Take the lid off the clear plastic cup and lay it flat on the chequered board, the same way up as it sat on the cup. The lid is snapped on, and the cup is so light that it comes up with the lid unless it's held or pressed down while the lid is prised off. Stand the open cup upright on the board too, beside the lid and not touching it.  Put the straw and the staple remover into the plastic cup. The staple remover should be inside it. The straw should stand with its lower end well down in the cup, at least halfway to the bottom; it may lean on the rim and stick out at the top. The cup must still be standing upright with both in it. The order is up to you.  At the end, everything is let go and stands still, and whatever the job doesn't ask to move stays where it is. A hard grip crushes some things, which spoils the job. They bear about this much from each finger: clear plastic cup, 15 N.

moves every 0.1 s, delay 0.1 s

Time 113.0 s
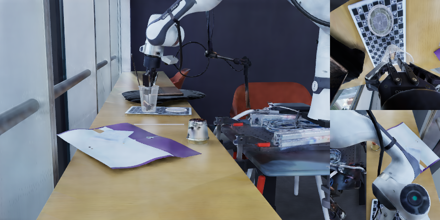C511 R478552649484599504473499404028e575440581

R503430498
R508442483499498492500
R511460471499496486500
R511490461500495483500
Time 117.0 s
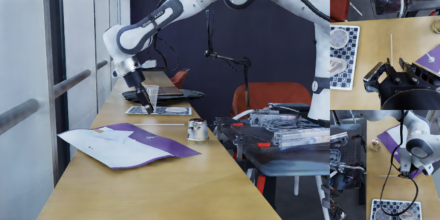C511 R485563588543590499499500400039e562454559

R498496500
hold
R502500500
R503500500
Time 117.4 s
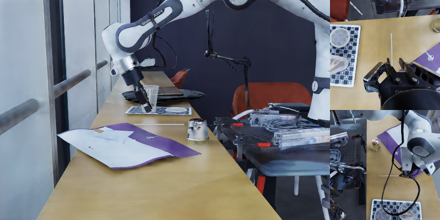C511 R483562588543590500499500400039e561455559

R503500500
R503500500
R503500500
R503500500
R502500500
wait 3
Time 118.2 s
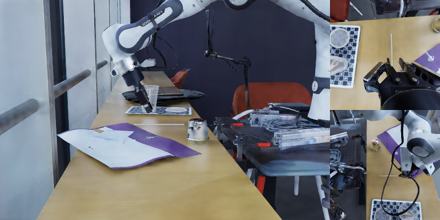C511 R484562588543590500499500400039e561455559

hold
R500513499
R500528499499499501500
R499535499
R498539499
R496535499
R494529499
